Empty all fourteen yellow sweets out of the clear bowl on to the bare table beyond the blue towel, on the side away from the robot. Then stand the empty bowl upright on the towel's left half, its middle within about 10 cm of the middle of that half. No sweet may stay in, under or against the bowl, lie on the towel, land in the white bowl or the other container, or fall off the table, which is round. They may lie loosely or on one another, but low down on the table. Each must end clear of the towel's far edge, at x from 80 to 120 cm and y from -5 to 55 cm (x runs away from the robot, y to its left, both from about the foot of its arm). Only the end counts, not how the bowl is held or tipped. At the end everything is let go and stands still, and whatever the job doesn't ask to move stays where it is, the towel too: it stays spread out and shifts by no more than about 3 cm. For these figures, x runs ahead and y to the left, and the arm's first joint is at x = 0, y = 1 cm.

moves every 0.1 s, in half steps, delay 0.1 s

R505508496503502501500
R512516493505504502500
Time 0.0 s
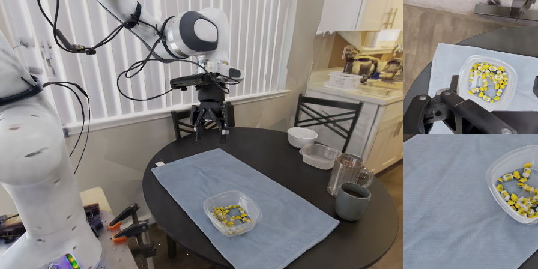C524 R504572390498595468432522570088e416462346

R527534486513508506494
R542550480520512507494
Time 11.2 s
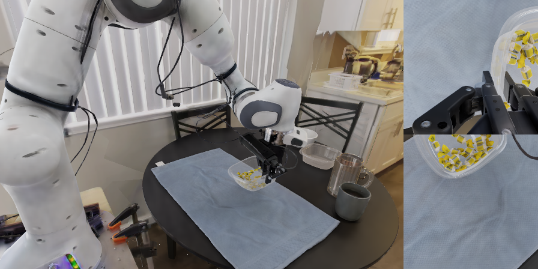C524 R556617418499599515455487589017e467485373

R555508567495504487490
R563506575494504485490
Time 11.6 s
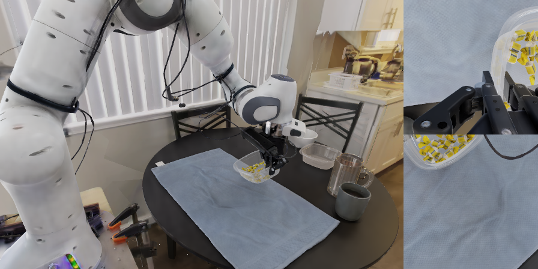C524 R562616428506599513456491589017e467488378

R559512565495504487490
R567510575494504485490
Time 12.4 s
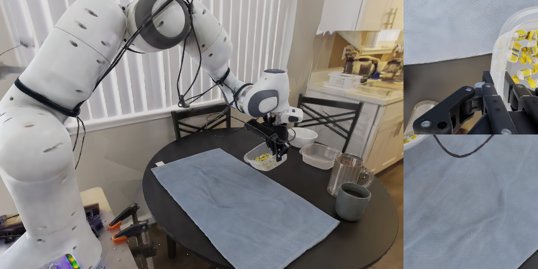C524 R574613448520597510458499591017e469498388

R560514569494504485490
R568512577494506483490
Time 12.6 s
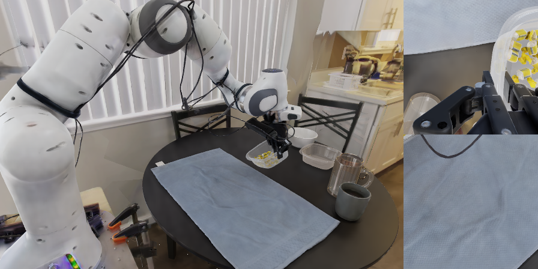C524 R577613452524597510459501591017e470502391

R556514562493504488490
R555516565493504488490
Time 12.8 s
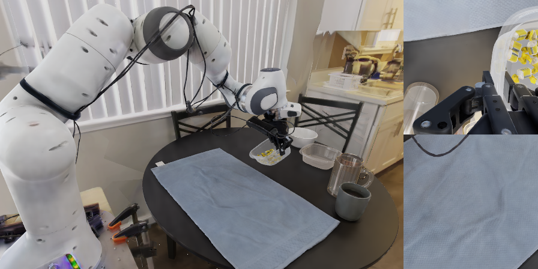C524 R581612458528595509460503591017e470505394

R557514566491504486490
R561512571490506485490
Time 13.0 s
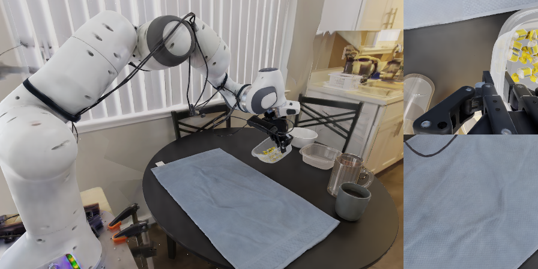C524 R584612463531595508460505592017e471510396

R559512578489508476490
R557512583486508469490
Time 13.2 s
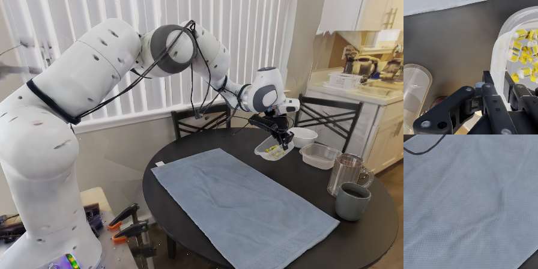C524 R588611468536593507462508592017e471515399

R548516576483510461490
R536516568481510456490
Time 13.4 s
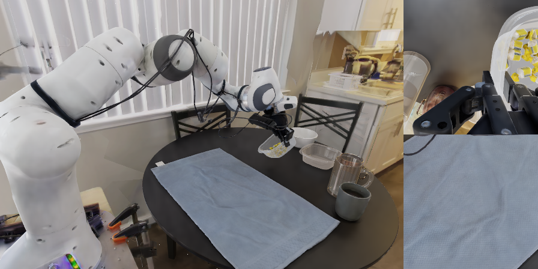C524 R591610473545589503465514593017e470521403

R526516557480510452490
R519512550478508448490
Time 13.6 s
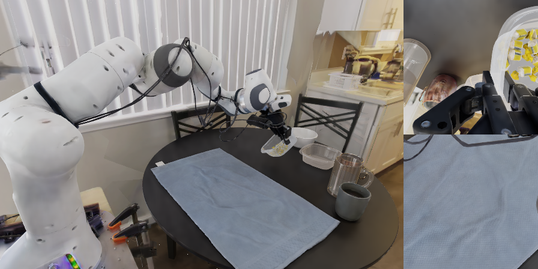C524 R592611478554584497470522593017e468527407

R513506546479506446490
R508502544481504445490
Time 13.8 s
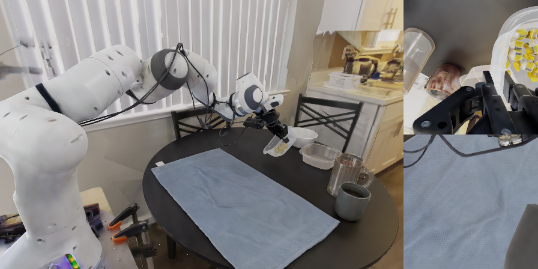C524 R592610481564576491476531592017e465532410

R502502538482500447490
R499500532483500449490
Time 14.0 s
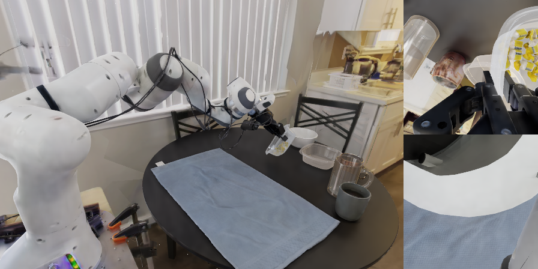C524 R591609484574567487481538591017e461536414

R499500520482498453490
R501498513483500455490
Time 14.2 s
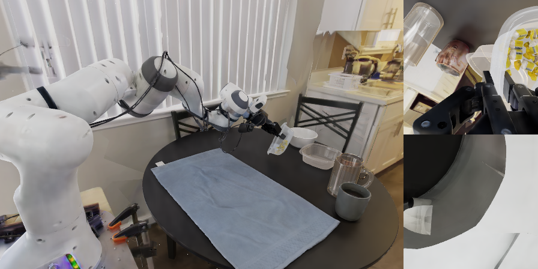C524 R590608486581557485486543589017e457539416

R501498502484500459490
R500498494483502461490
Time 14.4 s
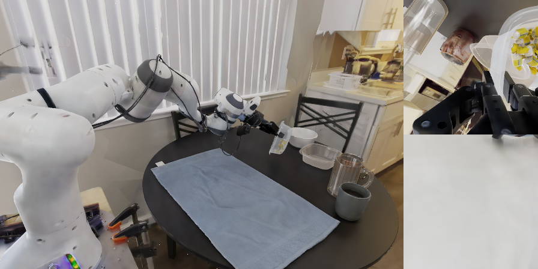C524 R590607488586547484491547588017e454543418

R498498488485502465490
R496498484483504466490
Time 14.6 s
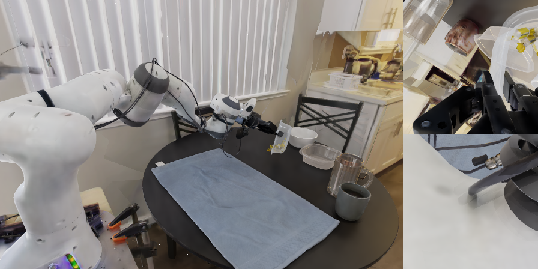C524 R589606488590539483494551586017e452546419

R495496481484504468490
R492494479484506468490
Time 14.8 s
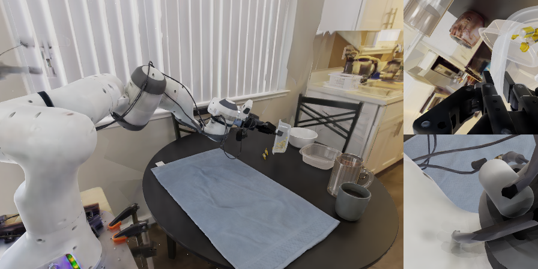C524 R589605488593532482498553585017e450548420

R490490480485504467490e481528505
R487486482485504467490e481524505
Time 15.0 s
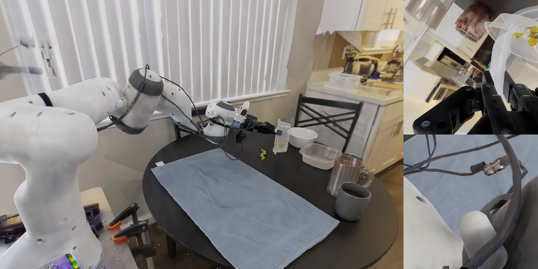C524 R588604488595524481503556583017e448550420

R485482484486504469490
R481480484487506471490
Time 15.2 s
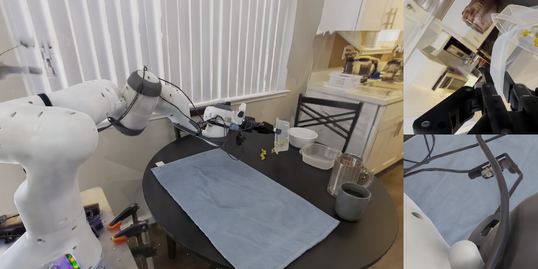C524 R587602488597516481507558581017e446552421

R482480486488506475490
R482484487488504479490
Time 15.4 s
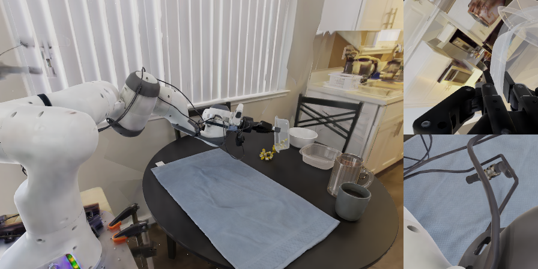C524 R586600488597509480511559580017e445553421

R488492485491504486490e493506503
R495500482492504490490e498502501
